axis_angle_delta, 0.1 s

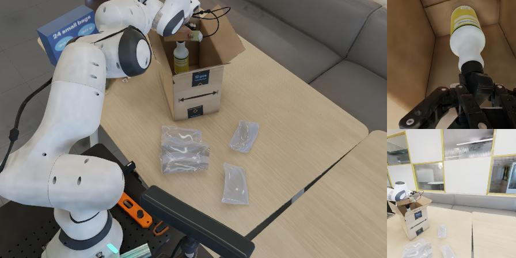R 755 467 242, 34 34 -88, -72 69 -1, 31. Camera -40 -424 1098, 44 44 -78, 72 -70 1

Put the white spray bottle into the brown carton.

position: 0.7 -0.5 -1.7; rotation: 0.75 -0.12 -0.65 1.1; gripper: 0.0
